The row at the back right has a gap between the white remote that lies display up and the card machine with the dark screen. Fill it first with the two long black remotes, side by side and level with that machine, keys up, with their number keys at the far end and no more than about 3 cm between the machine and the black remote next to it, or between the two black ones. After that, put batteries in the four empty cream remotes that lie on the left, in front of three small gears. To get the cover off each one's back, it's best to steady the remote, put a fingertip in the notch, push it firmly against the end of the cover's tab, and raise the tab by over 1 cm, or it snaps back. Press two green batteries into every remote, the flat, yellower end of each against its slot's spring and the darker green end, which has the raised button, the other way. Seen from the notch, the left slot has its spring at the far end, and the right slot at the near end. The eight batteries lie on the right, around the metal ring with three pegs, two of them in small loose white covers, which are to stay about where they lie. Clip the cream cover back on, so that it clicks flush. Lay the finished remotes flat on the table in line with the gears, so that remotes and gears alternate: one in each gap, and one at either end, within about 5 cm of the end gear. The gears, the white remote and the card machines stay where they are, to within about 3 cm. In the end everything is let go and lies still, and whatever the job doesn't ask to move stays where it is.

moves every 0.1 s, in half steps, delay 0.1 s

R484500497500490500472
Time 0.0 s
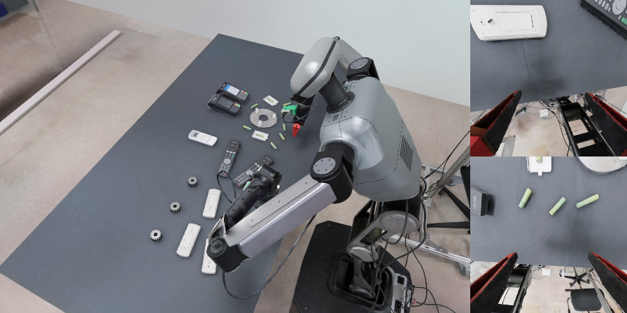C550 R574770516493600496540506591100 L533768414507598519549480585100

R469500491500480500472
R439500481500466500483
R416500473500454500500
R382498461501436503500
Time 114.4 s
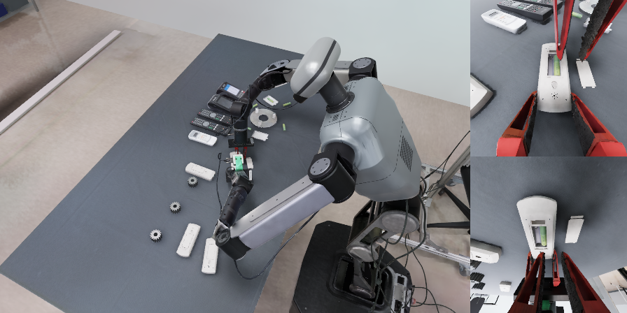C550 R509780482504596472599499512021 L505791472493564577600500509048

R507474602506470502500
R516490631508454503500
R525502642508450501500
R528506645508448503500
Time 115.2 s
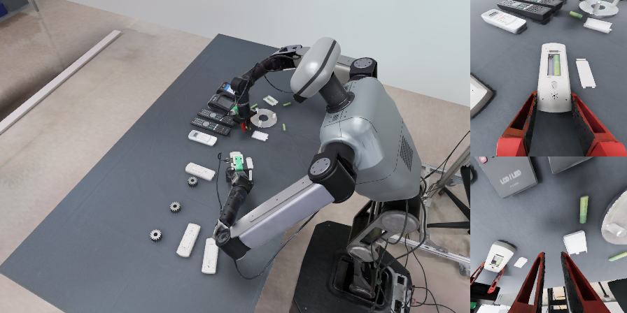C550 R518778527515598486567500575021 L505791472493564577600500509048

R517518574503476503500
R511530553502486501500
R506530525502492501500
R503528503
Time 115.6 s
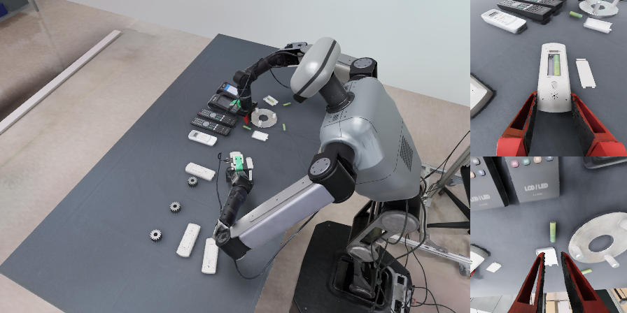C550 R520781539515599491556499583021 L505791472493564577600500509048

R500518494
R498510493
R498506495
R497504497
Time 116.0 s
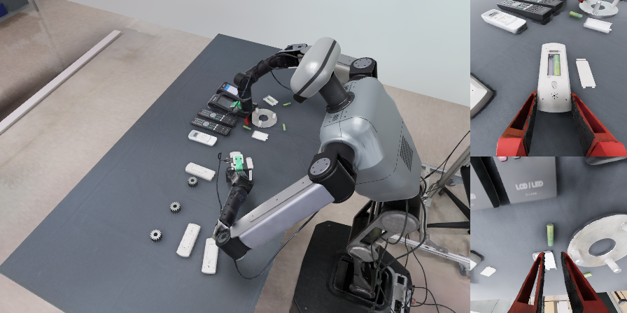C550 R520783538515599491556499583021 L505791472493564577600500509048

R499504497
hold
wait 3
R492504504
R484510509498500499500
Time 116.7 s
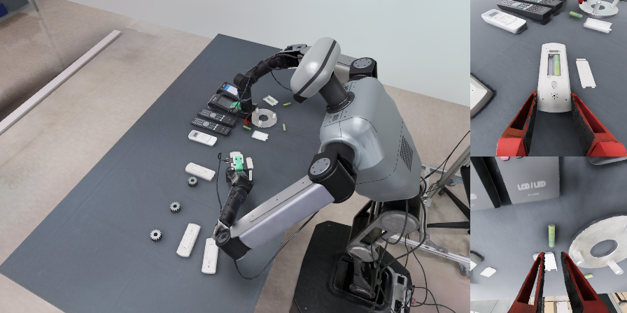C550 R519784538514599491556500583021 L505791472493564577600500509048

R472518514498498499500
R464524517
R475528506
R489528496
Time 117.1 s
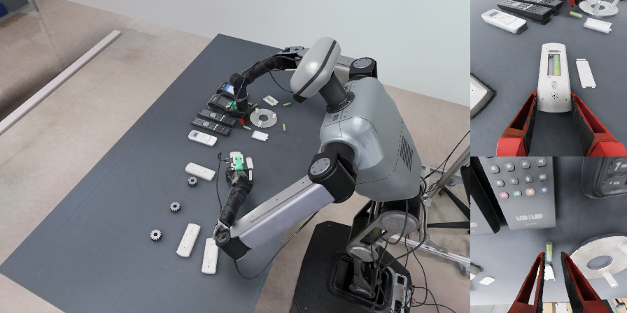C550 R514788543514599491555500583021 L505791472493564577600500509048

R500526494
R501522496
R501512498
R501504498
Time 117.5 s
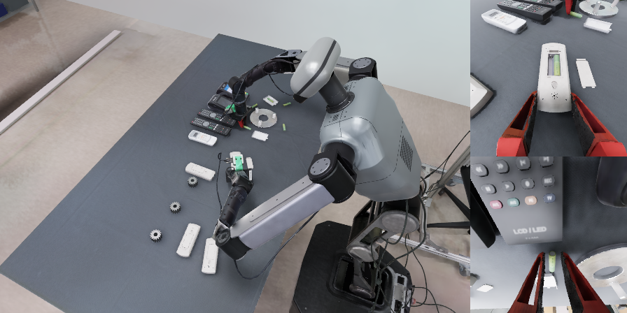C550 R514792542515598490555500583021 L505791472493564577600500509048

hold
hold
hold
R500500500500498500484
R500500500500498500484
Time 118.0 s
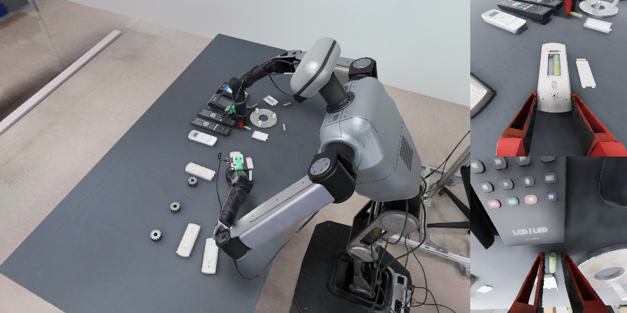C550 R514792542515598490554500584013 L505791472493564577600500509048

R500500500500500500492
hold
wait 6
R502484501
R502470501
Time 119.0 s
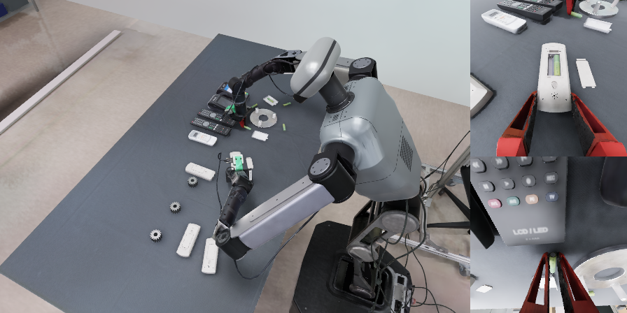C550 R514792542515598490554500584009 L505791472493564577600500509048

R499440496502504501491
R496414494502508501491
R480426449506528508491
R465452405512548515491
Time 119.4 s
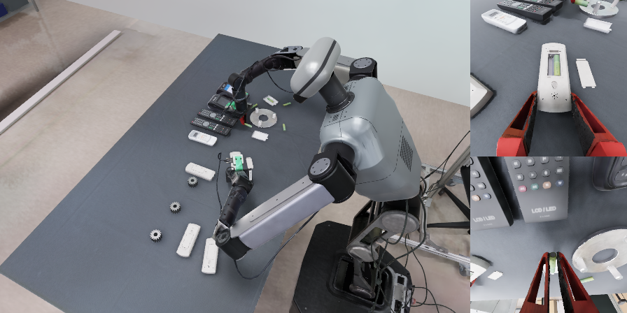C550 R513780537513599491564499576009 L505791472493564577600500509048

R467480370512552515491
R470494350511550512491
R470500348513550511491
R474502349514548507491
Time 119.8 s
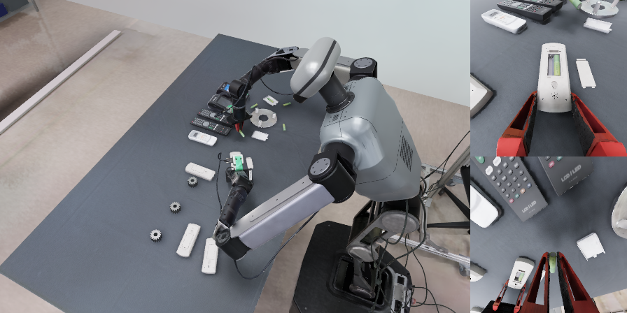C550 R506778514501600499591500540009 L505791472493564577600500509048

R475500360513540505491
R477500371511536504491
R482512400508526503491
R488524426504516499491
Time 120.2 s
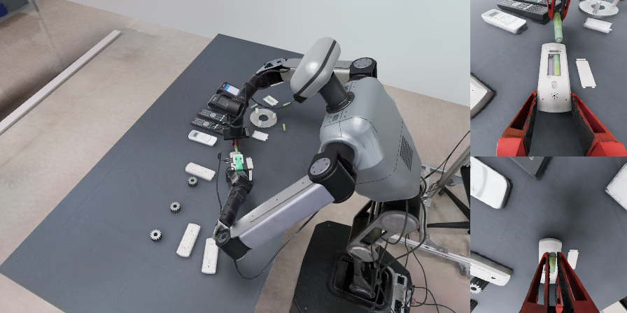C550 R501778492499600507599501513009 L505791472493564577600500509048

R498528457503508499491
R502524482
R504514495
R502506501
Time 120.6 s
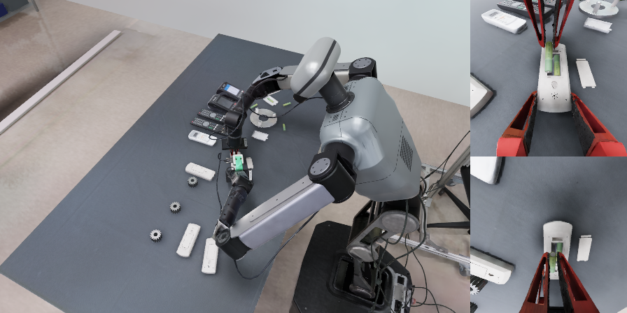C550 R501782486499600508600500509009 L505791472493564577600500509048

R501502503
R501502504
R501502504
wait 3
R502506507
R504514512
R504520508
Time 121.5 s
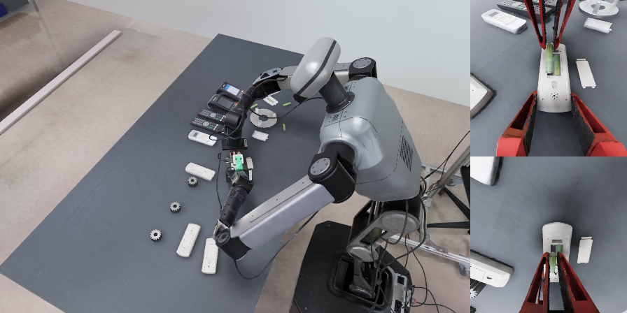C550 R501783487499600509600500510009 L505791472493564577600500509048

R504522499
R503514491
R503506486
R501502490
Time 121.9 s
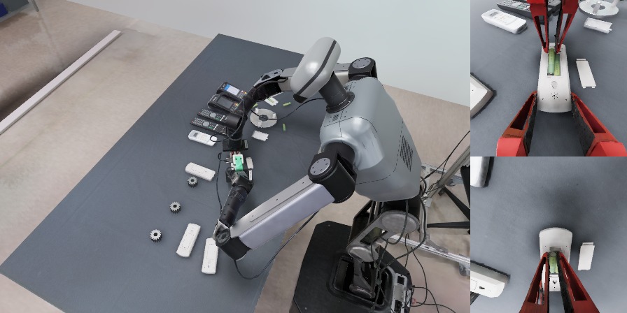C550 R502786488500600509600500509009 L505791472493564577600500509048

R501502492
R500502494
R502500494
R502500494
R502500494
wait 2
R499500497500502500514
R499500497500502500513
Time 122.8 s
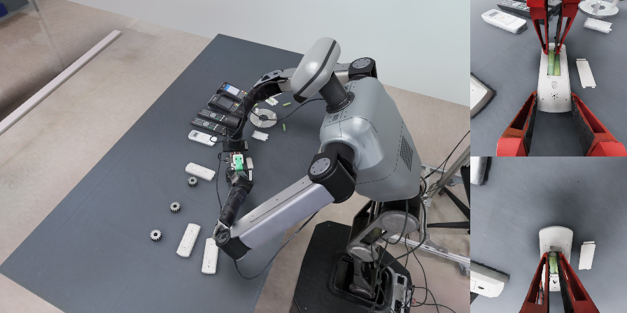C550 R502787488500600509600500508011 L505791472493564577600500509048

R501500498500500500510
hold
hold
hold
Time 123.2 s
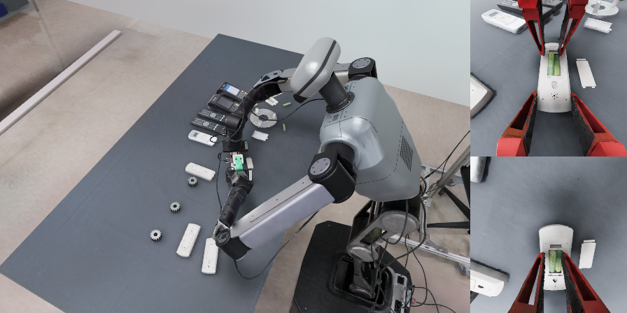C550 R502787487500600509600499508021 L505791472493564577600500509048

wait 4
R497490501
R497480503
R482482502
R465486503
R474506502
R490518492
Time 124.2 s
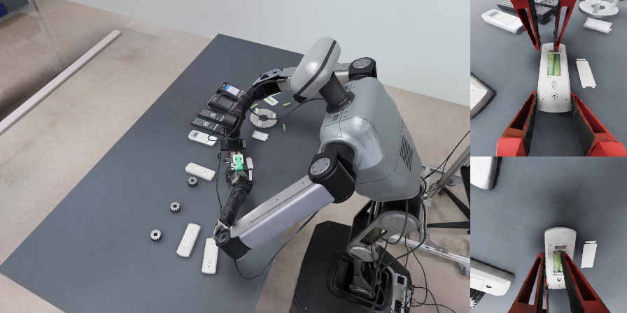C550 R498785488500600509600499507021 L505791472493564577600500509048

R505528491
R513534494
R520544492
R525552490
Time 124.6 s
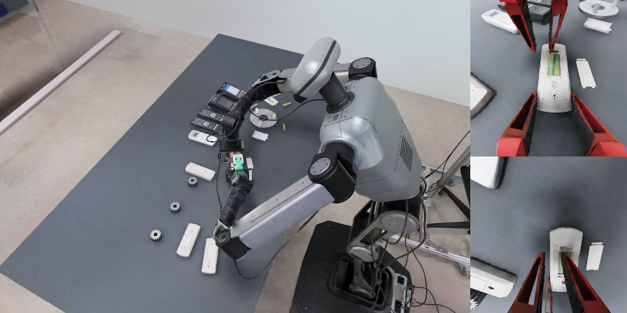C550 R497786488498599511600501509022 L505791472493564577600500509048

R527554484494500498500
R500500500500500500500
R500500500
hold
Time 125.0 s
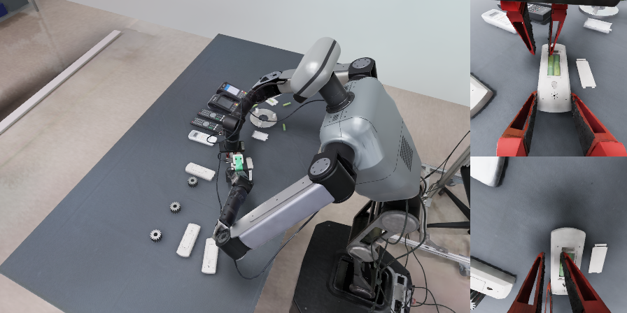C550 R497787488497599511600502509022 L505791472493564577600500509048

hold
R500490500497502497500
R501478498494502494500
R499470497495502496500
R490466503
R494478506
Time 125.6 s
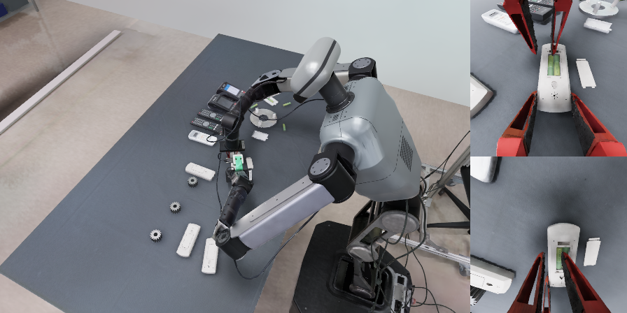C550 R498784487500600508600499508022 L505791472493564577600500509048

R497488503
R499494504
R499494504
R499494502
R497496503
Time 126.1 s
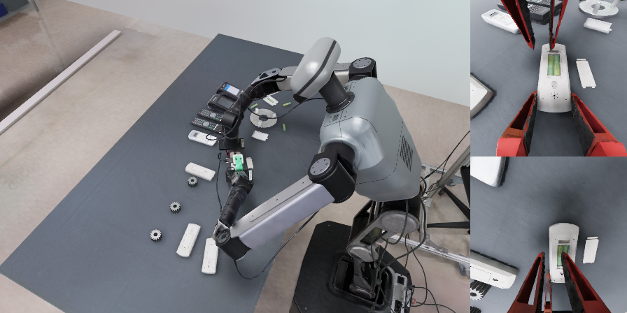C550 R498783487500600508600500508022 L505791472493564577600500509048

hold
hold
hold
R504492499500498500520
R509484499500498500520
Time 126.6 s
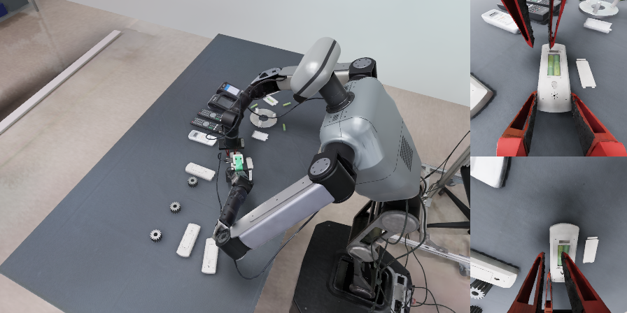C550 R498782487500600508600500508029 L505791472493564577600500509048

R539488499496498501512
R565496497492498499500
R584506502490496499500
R590512502488496498500
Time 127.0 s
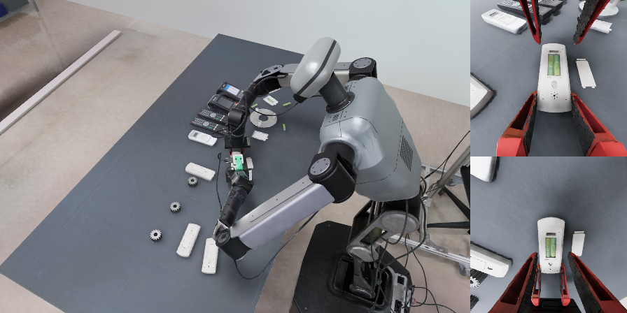C550 R508779485499600504599500511041 L505791472493564577600500509048

R573524504492498497500
R549536506494500498500
R525534502
R512528496
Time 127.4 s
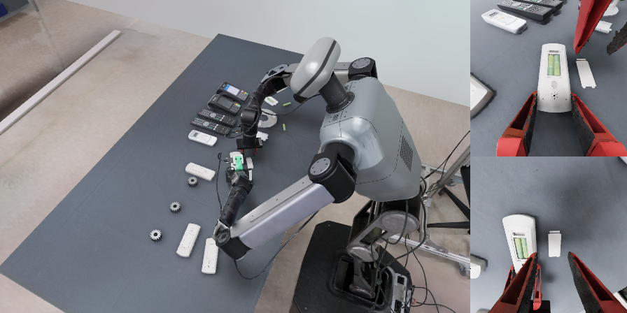C550 R518784486500600500599500511041 L505791472493564577600500509048

R502516494
R499510496
R499506496
R499504496
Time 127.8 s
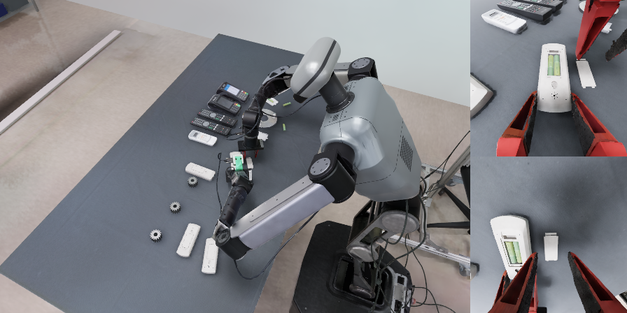C550 R518786486501600500599499511041 L505791472493564577600500509048

R499504496
R499504496
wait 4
R498510506500498500500
R498520512
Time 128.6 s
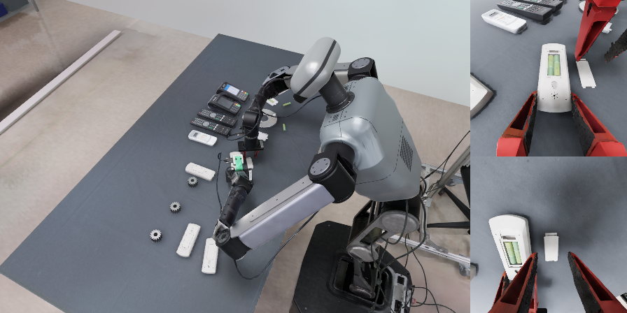C550 R518786486500600499599500513041 L505791472493564577600500509048

R499528508
R501528503500498500500
R504524501
R505520498
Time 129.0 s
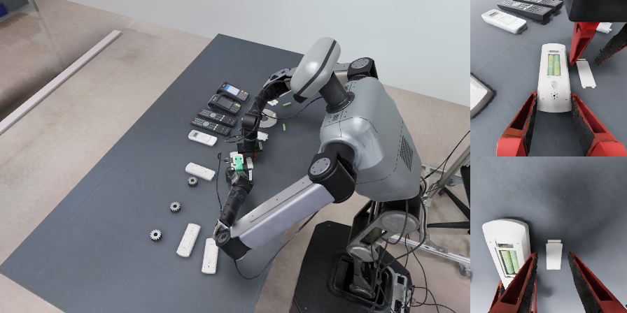C550 R518791487500600499599501514041 L505791472493564577600500509048

R503512499
R501504498
hold
hold
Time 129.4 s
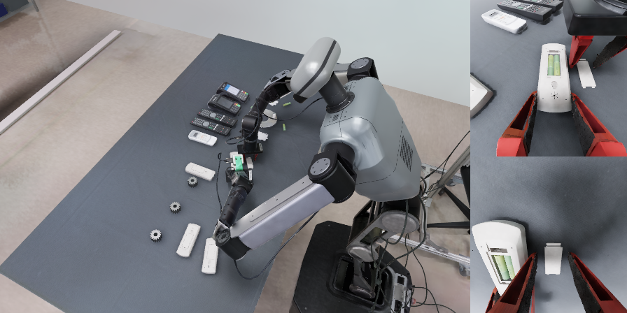C550 R518792487500600499599500514041 L505791472493564577600500509048

R502502501500502500477
R500502500500502500477
R500502500500500500487
R500502500500500500495
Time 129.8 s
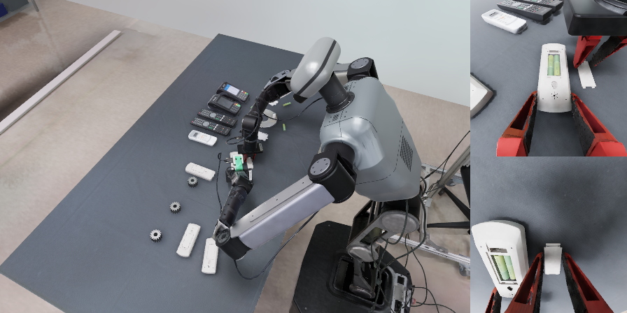C550 R518792487500600499599500514024 L505791472493564577600500509048

R500500500500502500495
R500502500500502500495
R500502500500500500505
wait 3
R501486503
R502472505501502498500
R496438505
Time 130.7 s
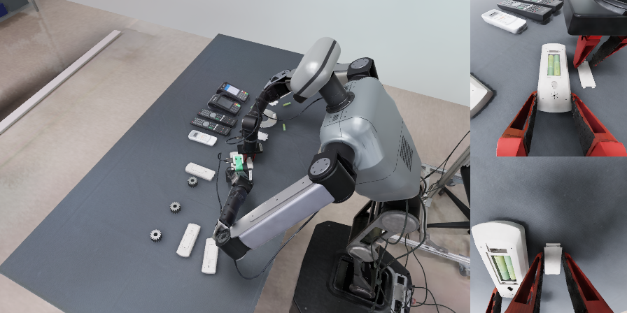C550 R519792486501600499599499513024 L505791472493564577600500509048

R489408507
R445426506502500505500
R409456506502504505500
R411490501503506503500
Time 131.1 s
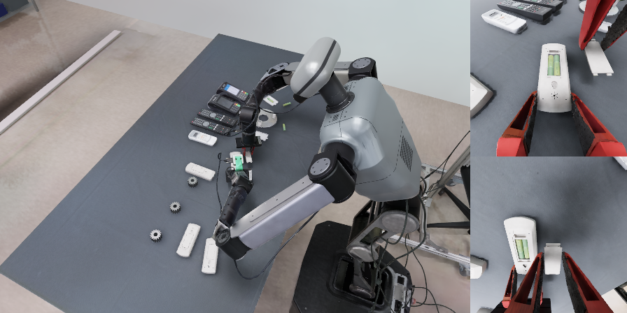C550 R511781489501600500600499510024 L505791472493564577600500509048

R434506488
R469516485
R491518489
R503510492
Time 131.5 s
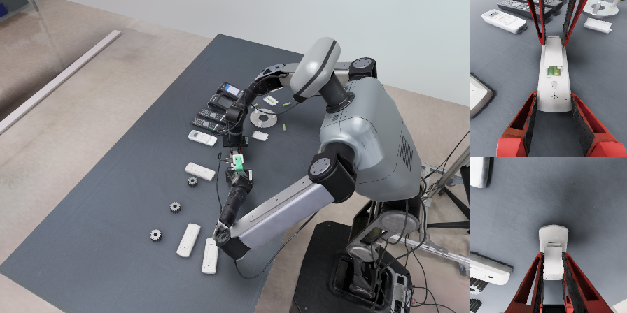C550 R502784488500600500600500509024 L505791472493564577600500509048

R502502494
R499496496
R499496497
R499496497
R499496497
R501496498
R501496498
hold
R501504496
R505510493
R505510493
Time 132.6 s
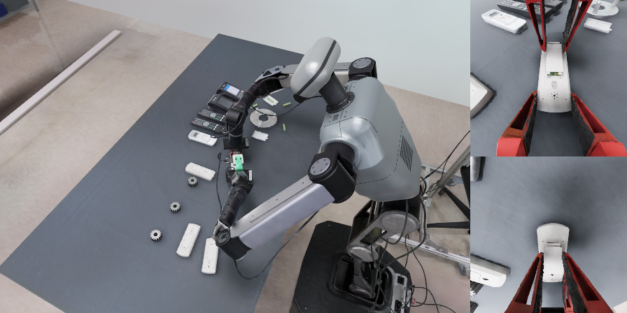C550 R502785487500600500600500509024 L505791472493564577600500509048

R506512496
R503510497
R503510497
R503510497
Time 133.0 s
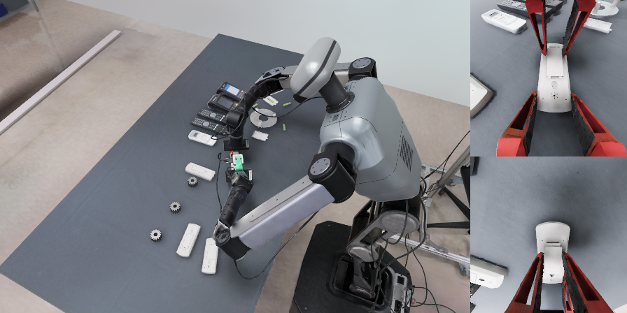C550 R503786486500600500600500510024 L505791472493564577600500509048

R504512499
R504510499
R504510499
R504508499
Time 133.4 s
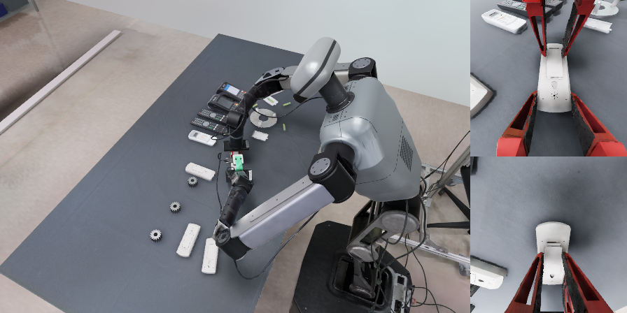C550 R503786486500600501600500510024 L505791472493564577600500509048

R505508498
R504506499
R504502499
R504502499
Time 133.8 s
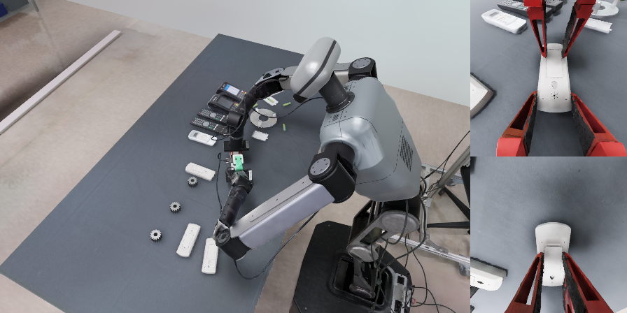C550 R503787486500600501600500509024 L505791472493564577600500509048

R503502499
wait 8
R503502499498500499514
R503502499498500499510
R503502499498502499505
R504502499
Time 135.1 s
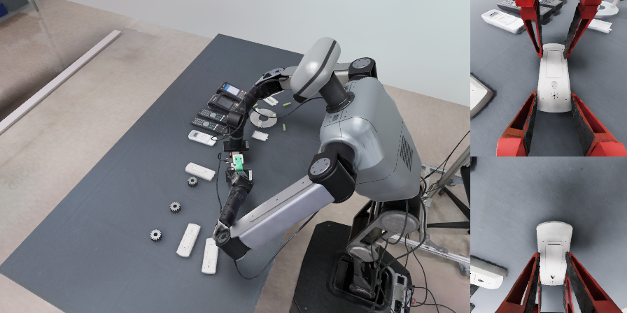C550 R503787486499600500600501510034 L505791472493564577600501509048

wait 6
R501490503
R499476508
R495472513
R484466522
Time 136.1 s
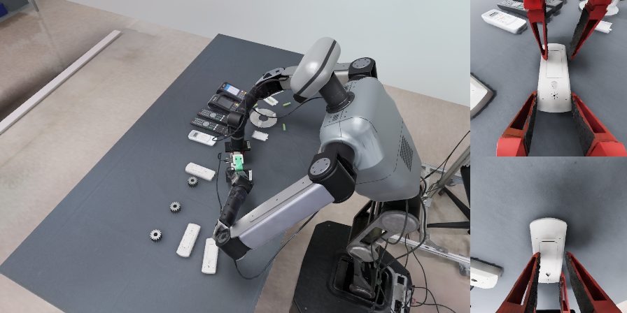C550 R505786485502600498599498510033 L505791472493564577600501509048

R480470521505502504500
R480476516504500506500
R483482511
R484482509
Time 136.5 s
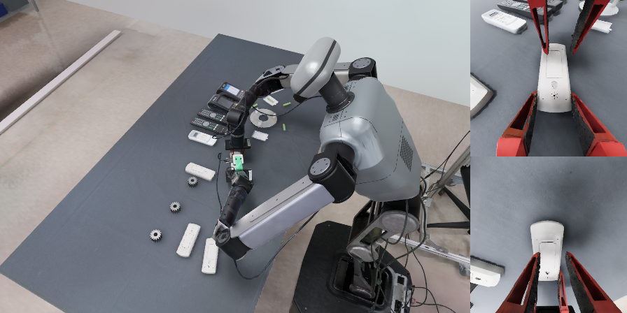C550 R505785486502600498599498510033 L505791472493564577600501509048

R484484509
R483484511
R487486508
R492492506
R495496502
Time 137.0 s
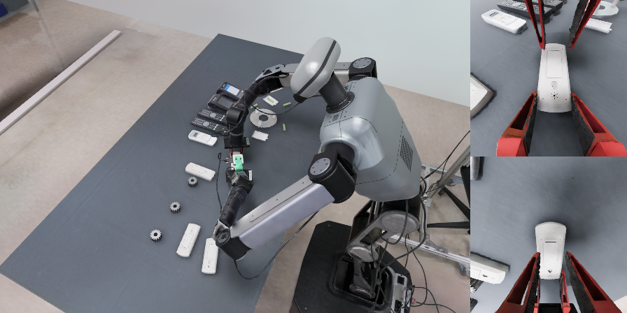C550 R503783488500600499600500510033 L505791472493564577600501509048

hold
hold
hold
R498492512500502500511
R497484522500502500511
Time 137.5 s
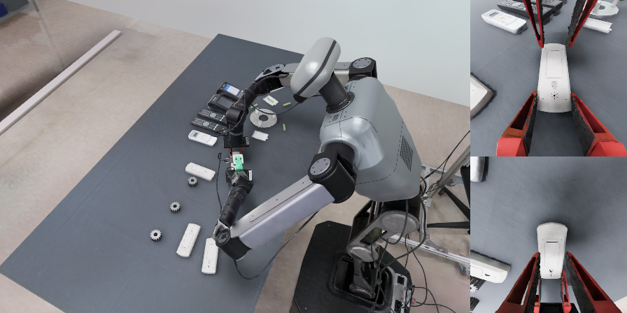C550 R503783488500600499600500510038 L505791472493564577600501509048

R495472551496502499507
R493462574492502499500
R491466588491504501500 L500486500
R493474588491504501500 L499474497
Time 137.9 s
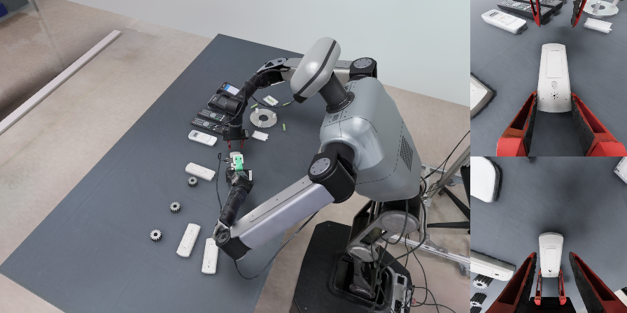C550 R502777498500600495599500511044 L505791472493564576600501509048

R498486561492504499500 L497448497
R498492542494504498500 L497424503503500499490
R498496518 L463420489508480503490
R499498504 L436430471509462505490
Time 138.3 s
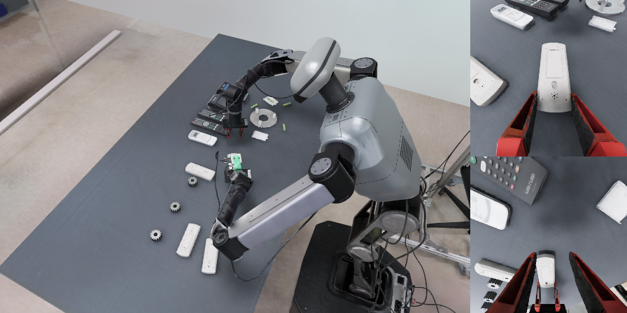C550 R502775508501600492600500509044 L501783468487567573598499518048

L413460444507448505490
R499500496 L406472436507442505490
R500500494 L404476435506442506490
R500500494 L405478437504442506490
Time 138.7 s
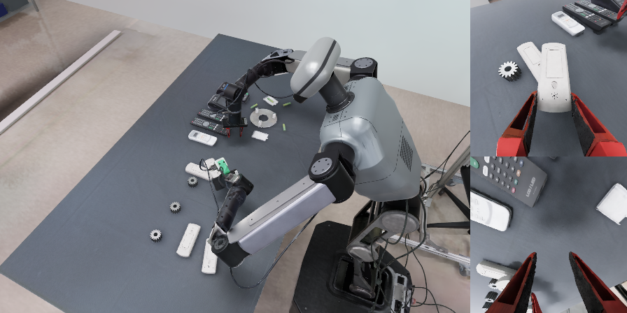C550 R501775508501600492600500509044 L481781452455566560581501559048

L410478443505444504490
L410476450507448505490
L423486465506458506490
L440498477504468506490
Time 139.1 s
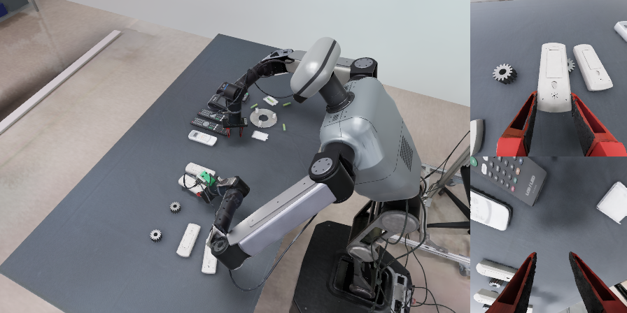C550 R502775508501600491600500509044 L463781437435566537550502586048

L470514500506486502490
L492522523508500503490
L506528532508506503490
L510528533506506500490
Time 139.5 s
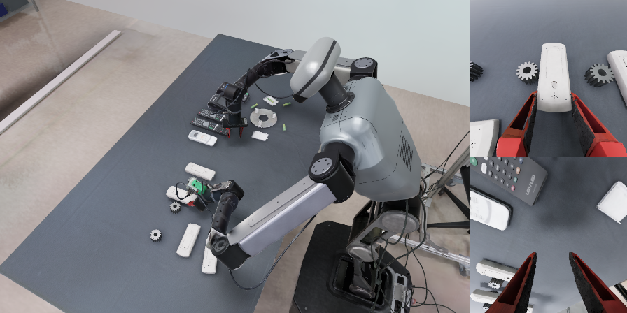C550 R501775508501600491600500509044 L458788432430565529541503591048

L510518533506506500490
L505506534508508503490
L508500532506508500490
L512498527505506498490
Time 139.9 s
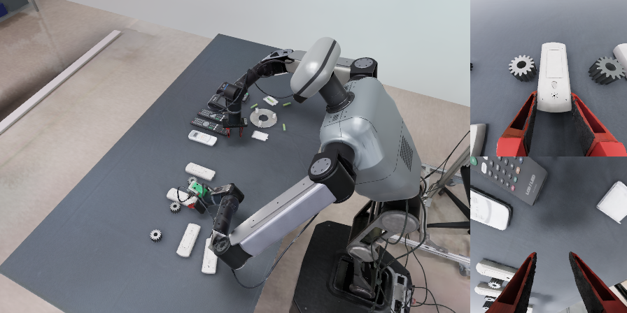C550 R501775508501600491600500509044 L457791433429564530541503591048

L514498526505506498490
L514498528505506498490
L514498528505506498490
L514498528505506498490
L513498524505506498490
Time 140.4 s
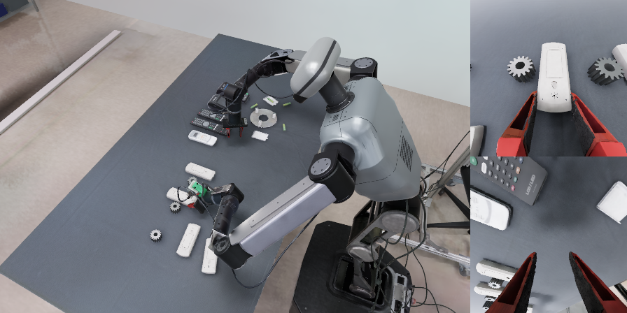C550 R501775508501600491600500509044 L458791434429564531542503591048

L509498516
L506498508
L502498505
L503500503
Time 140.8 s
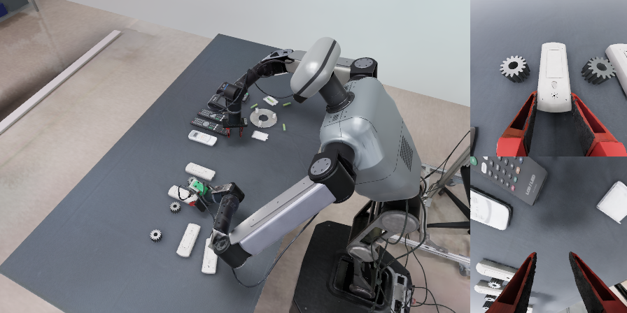C550 R501775508501600491600500509044 L458791435430564532543502590048

L501498503
hold
hold
L498498499500500500518
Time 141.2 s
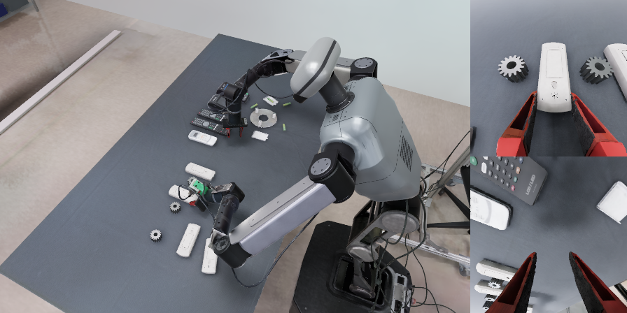C550 R501775508501600491600500509044 L459791436431564533544501590048

L498498499500500500518
L498498499500500500516
L496498499
L496498499
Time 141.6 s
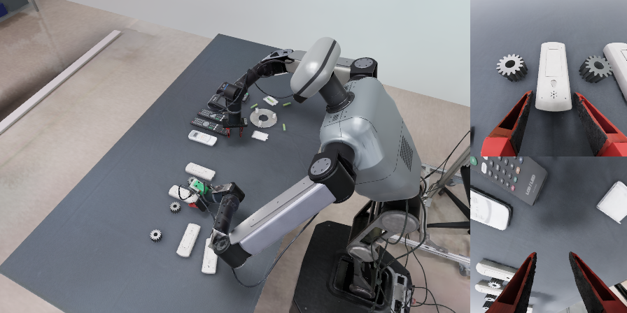C550 R501775508501600491600500509044 L459791436431565533544501590065

L496498499
L496498499
L496498499
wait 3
L501488496
L505476493
L509454493
L507442486
